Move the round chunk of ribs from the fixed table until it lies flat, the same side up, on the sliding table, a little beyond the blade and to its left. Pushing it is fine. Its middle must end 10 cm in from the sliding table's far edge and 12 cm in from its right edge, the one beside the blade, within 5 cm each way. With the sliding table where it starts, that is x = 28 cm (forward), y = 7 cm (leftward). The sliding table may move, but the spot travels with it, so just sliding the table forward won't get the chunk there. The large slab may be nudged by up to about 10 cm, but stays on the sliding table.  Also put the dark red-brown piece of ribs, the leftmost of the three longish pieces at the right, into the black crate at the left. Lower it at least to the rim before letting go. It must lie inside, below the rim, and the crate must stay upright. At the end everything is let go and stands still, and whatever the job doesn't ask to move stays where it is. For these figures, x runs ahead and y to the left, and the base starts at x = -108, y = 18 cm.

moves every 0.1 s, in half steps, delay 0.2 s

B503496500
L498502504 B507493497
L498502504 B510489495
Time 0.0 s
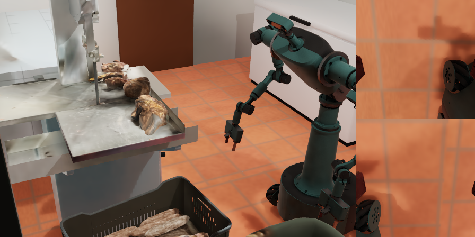C528 R579861830484599496464498593086e647753862 L677862651488599497460497592086e741745670

B512487494
B512486494
B512486493
B512486493
B512486493
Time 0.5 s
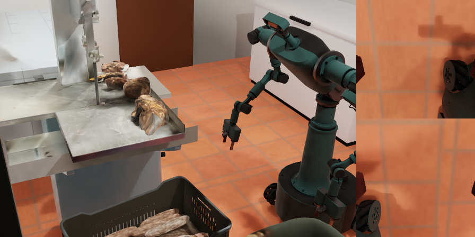C528 R575861833484599497465498594086e644753865 L672862654488599498461497592086e736745672

B512485493
B512485493
B513485493
B513486493
B513486493
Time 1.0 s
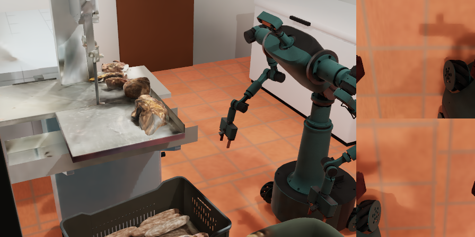C528 R571861839484599497467498594086e640753869 L664862658488599498463497593086e729745674

B512486493
B512486493
B512486493
B512486493
B512486493
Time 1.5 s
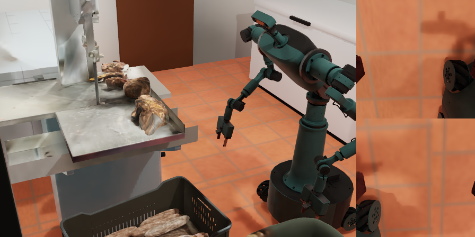C528 R566861844484599497468498595086e636753873 L656862661488599498464497593086e722745677

B512486493
B513486493
B513486493
B513486493
B512486492
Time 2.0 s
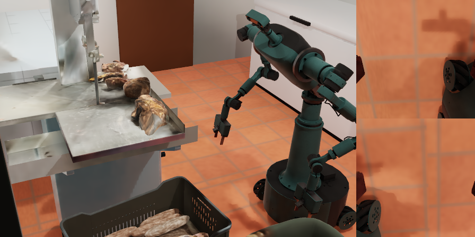C528 R563861849484599497470498595086e633753877 L650862665488599498466497594086e715745679

B512485493
B512485493
B512486493
B513486493
B513486493
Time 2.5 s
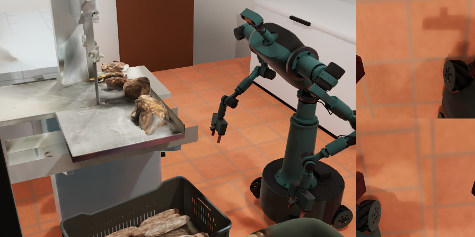C528 R558861855484599498472498596086e629753881 L641862669488599499468497595086e707745682

B513486493
B512486493
B512486493
B512486493
B512486493
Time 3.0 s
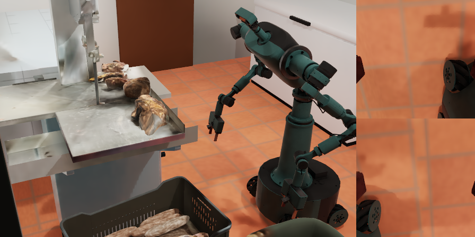C528 R554861860484599498473498596086e625753886 L634862673487599499469497595086e700745685

B513486493
B513486493
B513485493
B512485493
B512485493
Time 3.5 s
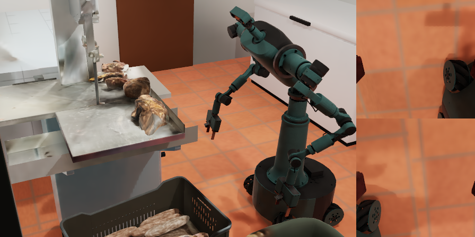C528 R550861866484599498475498597086e621753890 L626862678487599499471497596086e693745688

B512486492
B512486492
B513486493
B513486493
B513486493
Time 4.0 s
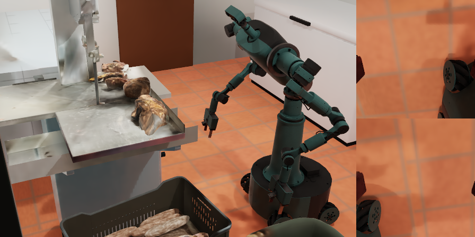C528 R546861872484599499477498597086e618753895 L619862682487599499473497596086e686745692

B512486493
B512486493
B512486493
B512486493
B513486493
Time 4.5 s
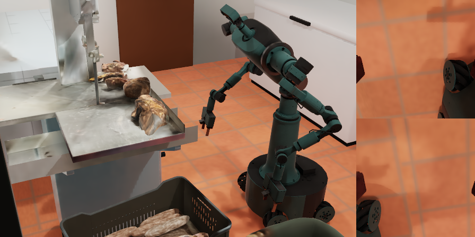C528 R542861878484599499479498598086e615753899 L612862687487599499475497597086e679745695

B513486493
B513486493
B512486493
B512486493
B512486493
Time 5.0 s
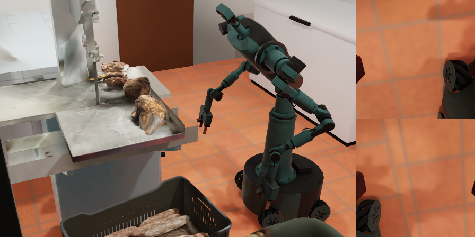C528 R538861884484599499480498598086e611753904 L605862691487599500476497597086e672745699

B513486493
B513486493
B513486493
B512486493
B512486493
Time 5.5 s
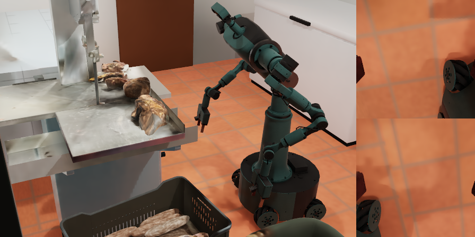C528 R535861890484599499482498598086e608753908 L598862696487599500478497598086e665745702

B512486493
B512486493
B513486493
B513486493
B513486493
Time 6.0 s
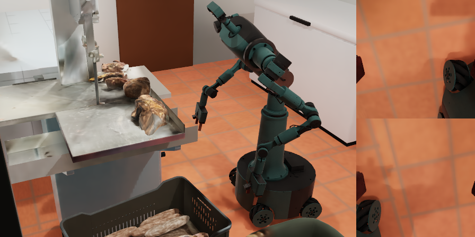C528 R531861896484599500484498599086e605753913 L591862701487599500480497598086e658745706

B513485493
B512485493
B512485493
B512486493
B513486493
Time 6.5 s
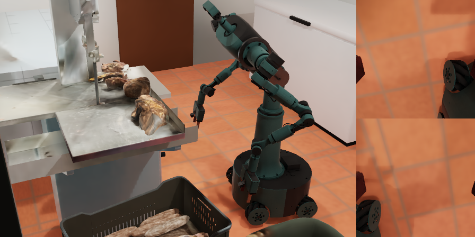C528 R528861901484599500485498599086e602753917 L585862706487599500481497598086e652745709

B513486493
B513486493
B512486492
B512486492
B512486493
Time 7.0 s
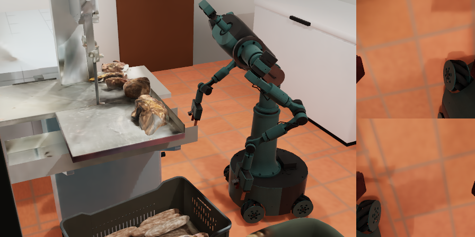C528 R525861908484599500487498599086e599753923 L577862711487599501483497599086e644745714

B513486493
B513486493
B513486493
B512486493
B512486493
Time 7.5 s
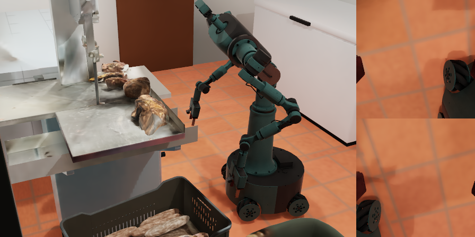C528 R522861914484599501489498599086e596753928 L570862717487599501485497599086e638745718

B512486493
B513486493
B513486493
B513486493
B513486493
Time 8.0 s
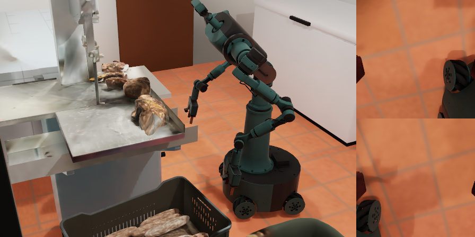C528 R519861920484599501491498600086e593753933 L564862722487599501487497599086e631745722

B512486493
B512486493
B512486493
B513486493
B509490495
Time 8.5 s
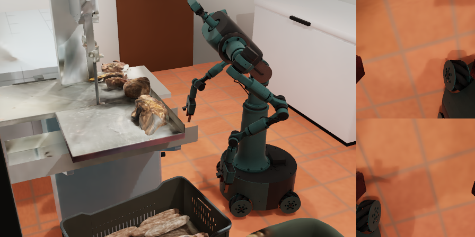C528 R516861927484599501493498600086e590753937 L557862728487599501489497599086e625745726

B506494497
hold
hold
hold
hold
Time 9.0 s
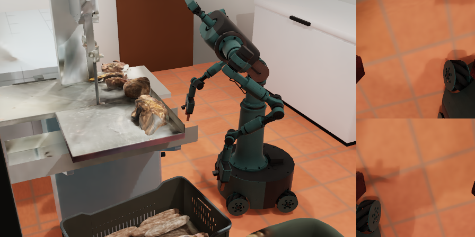C528 R514861931484599501494498600086e589753940 L553862731487599501490497599086e621745729

L503500492e500500498
L510498471496496496500e503498490
L519496441493490493500e504496480
L527492412491486491500e506490470
L535484387487484489500e507488460
L539474365485480489500e508484452
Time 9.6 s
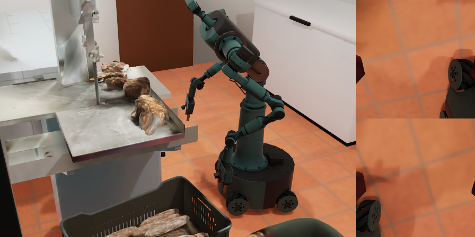C528 R514861931484599501494498600086e589753941 L556862723491600498485501599086e621744726

L541460349483476489500e508480447
L538446337481474488500e507476440
L532428328479472490500e503472434
L522410325479470492500e502468430
L510392328478470496500e496464427
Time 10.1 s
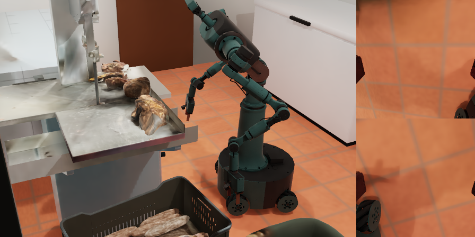C528 R514861931484599501494498600086e589753941 L567851683504598481464519591086e623739712

L493376337478470500500e494460425
L478360350480472504500e488456423
L463348369481476508500e484452424
L447340391483480511500e478450426
L433332414485484513500e472450427
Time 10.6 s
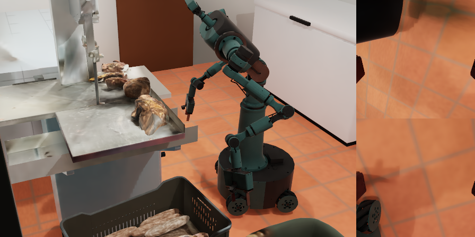C528 R514861931484599501494498600086e589753941 L566818639513593465440535572086e621729692

L423330439489488515500e468448429
L415330465491492517500e461446433
L408334492493498517500e457448438
L410340517495504516500e453448442
L415350537495510514500e450450448
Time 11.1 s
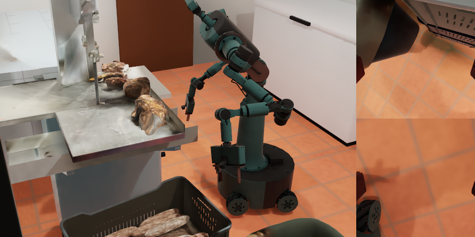C528 R514861931484599501494498600086e589753941 L546772621505589455426533559086e613715674

L421362554495514512500e448452452
L430374569497518510500e443454457
L441386577495522508500e443456463
L455400581494522505500e442460467
L467416582494524502500e440464471
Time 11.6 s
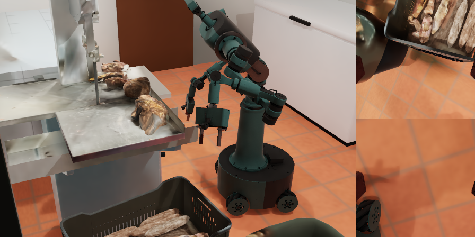C528 R514861931484599501494498600086e589753941 L526733634489587452430527566086e599702661

L477428578492526501500e442468477
L488440573492524499500e443472481
L495450564490524499500e443472483
L500458554488522499500e449476488
L502466546488520497500e451478490
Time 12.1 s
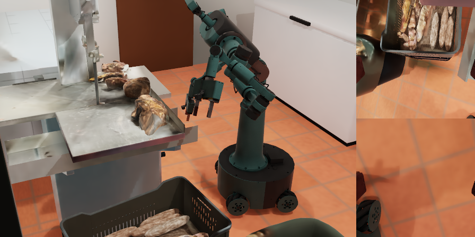C528 R514861931484599501494498600086e589753941 L519713655477584450445531578086e583693654

L503474538488518497500e454482492
L506478531490516499500e462486495
L504482522492514499500e468490497
L503488516492510499500e472492498
L503494512494508500500e480494498
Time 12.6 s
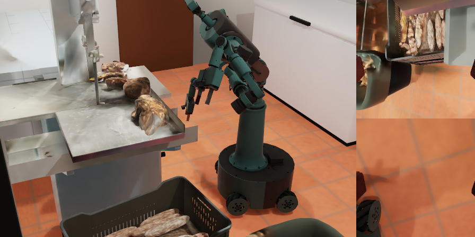C528 R514861931484599501494498600086e589753941 L520704666469579447460540582086e572688651

L502496506e490498499
Le496498500
hold
hold
hold
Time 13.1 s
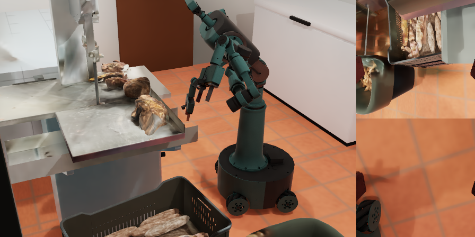C528 R514861931484599501494498600086e589753941 L521703668466577445464543583086e567687651

hold
L492500503e492496499
L469496515506504498500e474488500
L439488531514510499500e450478502
L412484549518514499500e427470506
L392482567522516498500e407460512
L374480586524514496500e392452525
L363482605525514494500e378446538
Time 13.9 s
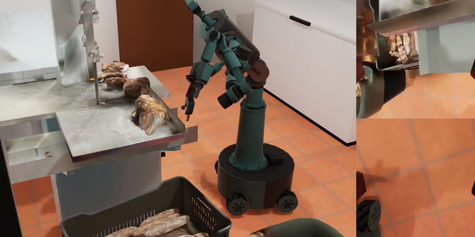C528 R514861930484599501494498600086e588753940 L506700676463583457470533589086e555681652

L359484622525514494500e375444556
L358488638523510494500e373444572
L361494649518506496500e376446590
L368500653516504497500e387450603
L378508654512502497500e398456612
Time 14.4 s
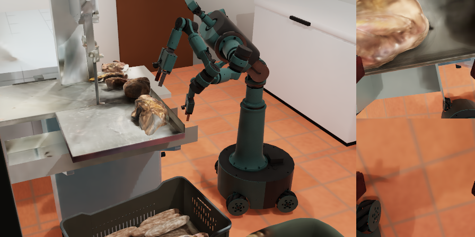C528 R514861930484599501494498600086e588753940 L468697708465592482481512597086e524667666

L389512651508498499500e412462619
L404516642506498502500e428468618
L419516630503498506500e447478610
L433514611503498506500e459484601
L448512590501500506500e471488584
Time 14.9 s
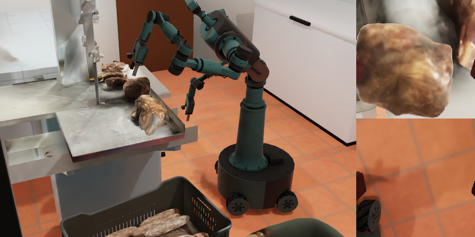C528 R514861931484599501494498600086e589753940 L437699747465593491480502598086e499657695

L464510567500498506500e483492565
L479506538e491496537
L493502513e497500514
hold
hold
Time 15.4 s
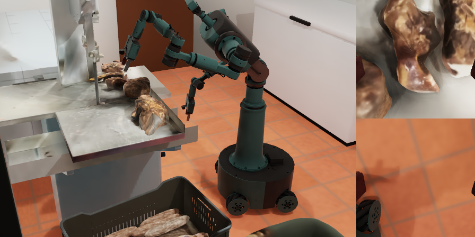C528 R514861931484599501495498600086e589753941 L426702768461592492479500598086e492654714

hold
hold
L498510498502500494488
L496518498503498490488
L496520498503498490495
L498518498503498490500
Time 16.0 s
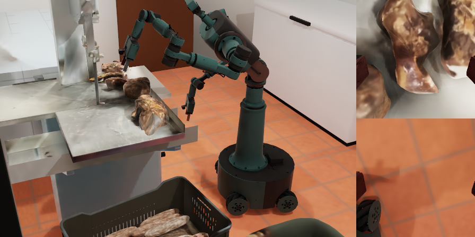C528 R514861931484599501495498600086e589753941 L425703767463593492479499598077e492655715

L498516500503498490500
L498514500501498492500
L498512498500498494500
L498512498502498494500
L500512498502498494500
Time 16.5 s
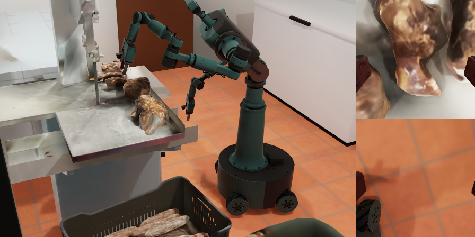C528 R514861931484599501495498600086e589753941 L425707766471595494476499597075e491657717

L500510500500500494500
L498510500
L498508500500498496500
L500508500502498494500
L500506500
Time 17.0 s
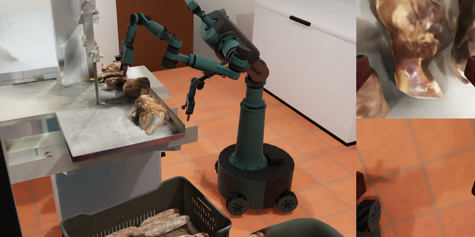C528 R514861931484599501495498600086e589753941 L424709766476597494475499597075e490658719

L500506498
L500506500500500496500
L498506500
L498506500
L500506500500500498500
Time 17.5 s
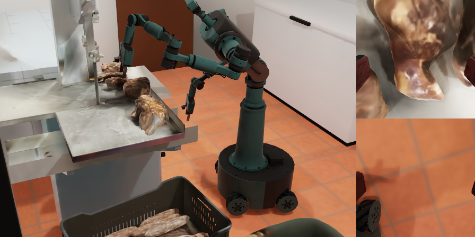C528 R514861931484599501494498600086e589753941 L424711765479598495474499597075e490659720

L500504500500498496500
L500504500
L500506500502500498500
L500506498
L498504498500500496500
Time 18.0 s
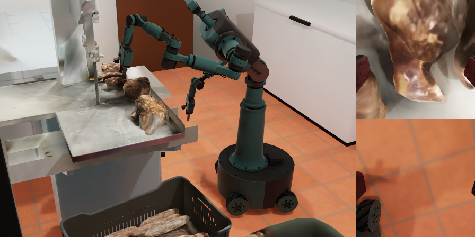C528 R514861931484599501494498600086e589753941 L424712765481598495474499596075e489660721

L498504500
L500504500
hold
hold
hold
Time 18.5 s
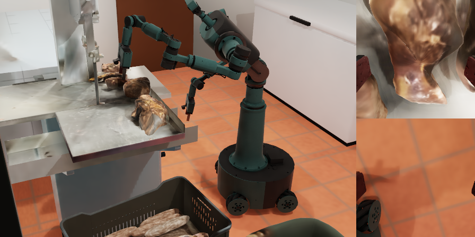C528 R514861931484599501494498600086e589753941 L423713765483598496474499596075e489661722

hold
L500508500
L500512502
L502512502
L502512500500498498500
L500512500
L500510502
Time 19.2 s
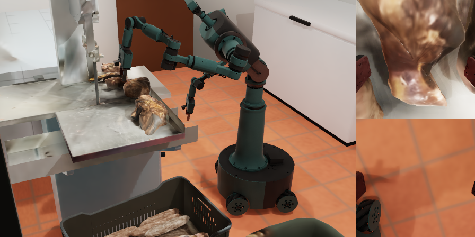C528 R514861931484599501494498600086e589753941 L424715766484599496474500597075e489662722

L500508500
L500508500
L500508500
L502506500
L502506500
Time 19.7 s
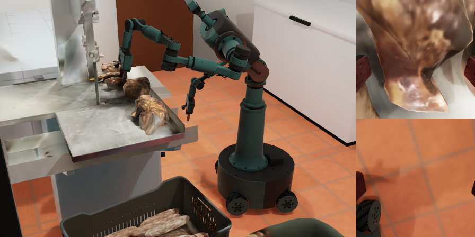C528 R514861931484599501494498600086e589753941 L424718766484599496473500596075e488663722

L500506500
L500504500
L500504500
L500506500
L500506502
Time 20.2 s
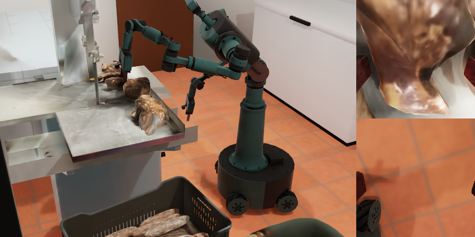C528 R514861931484599501494498600086e589753941 L424719767484599496473500596075e488663722

L500504502
L500504500
L500506500
L500506500
L500504500
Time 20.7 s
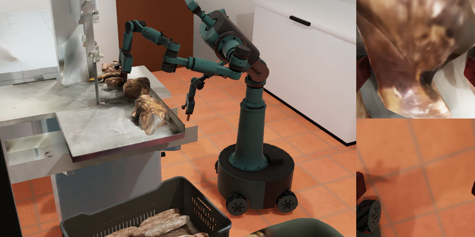C528 R514861931484599501494498600086e589753941 L424720766484599495473500596075e488664722

hold
hold
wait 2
L500502500500500500460
L500502500500500500460
L500500500500500500460
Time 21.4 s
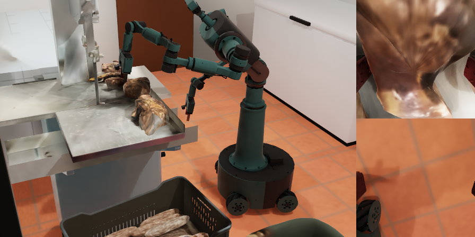C528 R514861931484599501494498600086e589753941 L424721767484599496473500596069e488664722

L500500500500500500460
L500500500500500500460
L500484500
L500468500500500502490
L502444500499500508490
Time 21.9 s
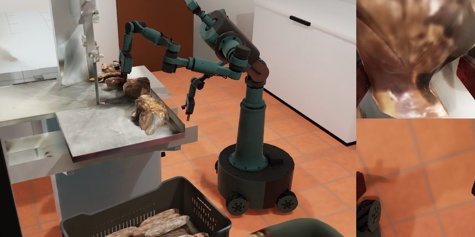C528 R514861931484599501494498600086e589753941 L424721767484599496473500596063e488664721

L502422498497498510490
L519426489494498520490
L534436479492496529490
L538446473492496531490
L538454471490496531490
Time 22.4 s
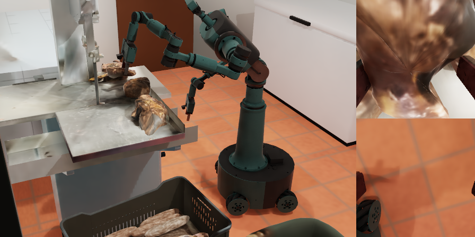C528 R514861931484599501495498600086e589753941 L428706766473596492472500596063e491656718

L538460473490496529490
L534460475492496527490
L517476485497498514490
L502492496
hold
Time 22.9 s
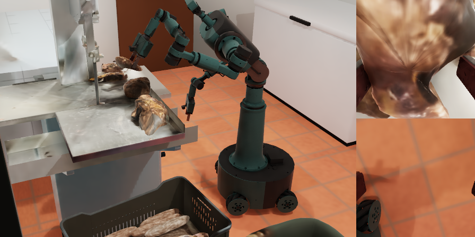C528 R514861931484599501494498600086e589753941 L437695758450585483468500595063e497650704

hold
hold
L503496490e503504490
L510488457498504502490e509520463
L517476413496506506490e520540427
L528468368493504508490e536558400
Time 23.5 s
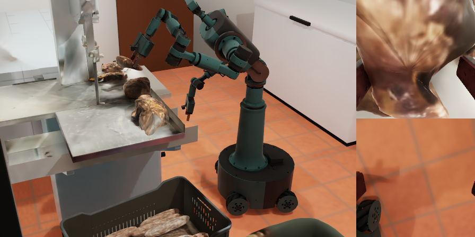C528 R514861931484599501494498600086e589753941 L438693756449584483469500595063e499652700

L543464327491500511490e555574384
L564462294489492515490e577586378
L589464274485484517490e599588383
L618470268479476516490e616586394
L643476280477470514490e625578413
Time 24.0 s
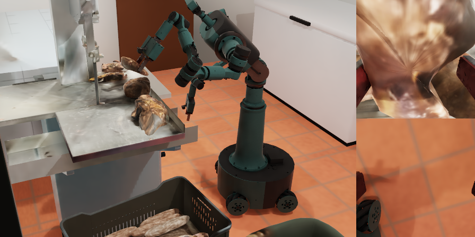C528 R515861931484599501495498600086e589753941 L450683713440576475469506595063e513669674

L657482307477466512490e625566433
L652486347477466508490e612550454
L626490396482474505490e586534473
L579496442490484501490e553518486
L528500480498494500490e518506496
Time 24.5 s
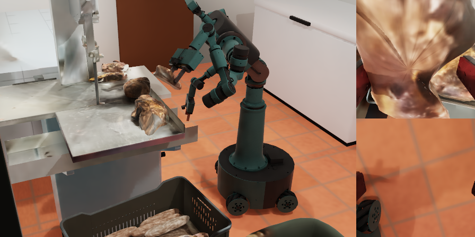C528 R514861931484599501494498600086e589753941 L490677661444560443443521579063e543686655

hold
hold
hold
hold
hold
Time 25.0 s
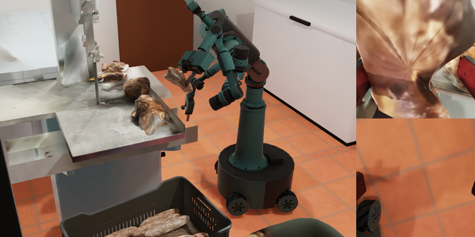C528 R514861930484599501494498600086e588753940 L497676656447559439439523576063e550688653

L498500500e500500500
L494500496500500498490e504498500
L491500489498500496490e508494499
L485502483499500494490e514492497
L482502476501498492490e518490496
L482504470503498490490e522488496
L481508462503500490490e528490496
L480512452505498490490e535492495
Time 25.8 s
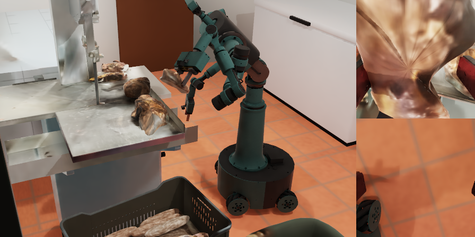C528 R514861930484599501494498600086e588753940 L493677652450562439441527576063e553686652

L481518440507496491490e536494497
L484526430507496491490e538498497
L486536423509496493490e540502497
L491544413513496493490e542508500
L498554405515494493490e540510499
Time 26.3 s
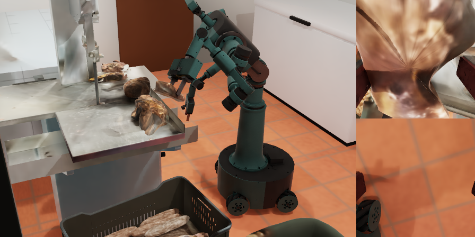C528 R514861930484599501494498600086e589753940 L488681639457568441442529576063e561684651

L504568400514494495490e540516501
L513582397516494497490e540524503
L519596397516494499490e536528505
L522610402516494499490e530534504
L528624408518494500490e524540506
